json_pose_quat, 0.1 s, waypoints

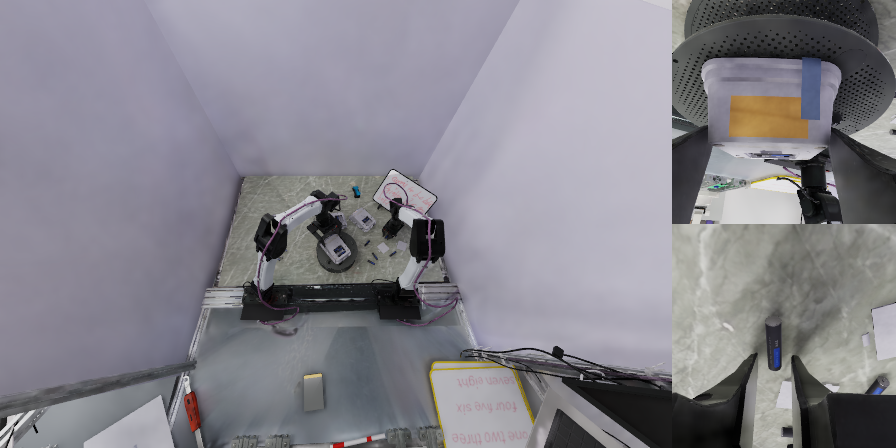R 321 -296 19, 11 -11 -99, -69 -72 1, 23. L 250 14 118, -15 -11 -98, 64 -77 -1, 85. Camera -160 12 972, 50 -3 -87, 1 -100 3
{"right": {"position": [0.321, -0.296, 0.019], "rotation": [0.032, 0.925, -0.370, 0.072], "gripper": 0.023}, "left": {"position": [0.250, 0.014, 0.118], "rotation": [0.027, 0.937, 0.338, -0.088], "gripper": 0.085}}

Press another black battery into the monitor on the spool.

{"right": {"position": [0.321, -0.295, 0.020], "rotation": [0.034, 0.927, -0.366, 0.072], "gripper": 0.024}, "left": {"position": [0.252, 0.026, 0.091], "rotation": [-0.011, 0.934, 0.348, -0.083], "gripper": 0.044}}
